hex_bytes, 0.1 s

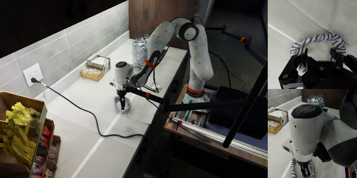R -72 917 973, -1 100 0, 17 0 -98, 80. Camera 928, 1 62 79, 100 -2 0

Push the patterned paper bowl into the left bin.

8017FD7FB80080080015B
